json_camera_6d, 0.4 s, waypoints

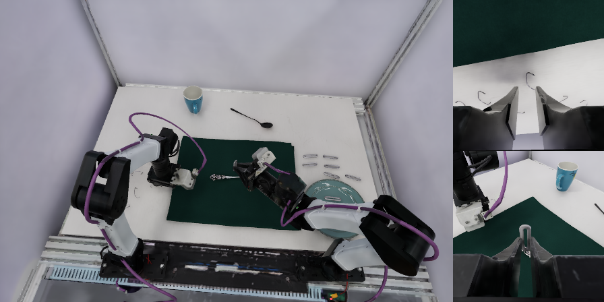R 36 49 867, -72 -57 39, 70 -60 40, 12. L -247 109 1002, -2 56 83, -25 80 -54, 24. Camera 930, 1 -55 -84
{"right": {"position": [0.036, 0.049, 0.867], "rotation": [-0.006, -0.559, -0.829, 0.696, -0.598, 0.398], "gripper": 0.012}, "left": {"position": [-0.247, 0.109, 1.002], "rotation": [0.969, 0.215, -0.124, -0.247, 0.803, -0.542], "gripper": 0.024}}

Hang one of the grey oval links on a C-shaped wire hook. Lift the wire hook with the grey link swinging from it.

{"right": {"position": [0.036, 0.049, 0.867], "rotation": [-0.007, -0.559, -0.829, 0.695, -0.599, 0.398], "gripper": 0.005}, "left": {"position": [-0.249, 0.115, 1.007], "rotation": [0.970, 0.212, -0.122, -0.244, 0.804, -0.543], "gripper": 0.024}}
